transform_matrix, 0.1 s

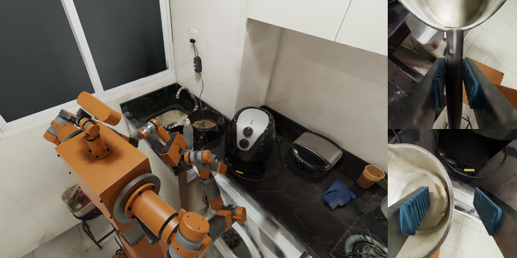R 411 -176 143, 62 -4 -78, 18 -97 19, 52. L 356 -24 101, 20 -45 -87, -91 -41 0, 19. Camera -150 -525 985, 56 49 -67, 65 -76 -1
right matrix: 0.765 0.177 0.619 0.411 0.256 -0.966 -0.041 -0.176 0.591 0.190 -0.784 0.143; gripper: 0.052
left matrix: 0.362 -0.910 0.203 0.356 -0.792 -0.414 -0.449 -0.024 0.492 0.002 -0.870 0.101; gripper: 0.019

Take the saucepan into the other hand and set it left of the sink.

right matrix: 0.767 0.177 0.617 0.411 0.257 -0.966 -0.042 -0.176 0.588 0.191 -0.786 0.142; gripper: 0.060
left matrix: 0.360 -0.911 0.204 0.356 -0.792 -0.414 -0.449 -0.024 0.493 0.001 -0.870 0.101; gripper: 0.000
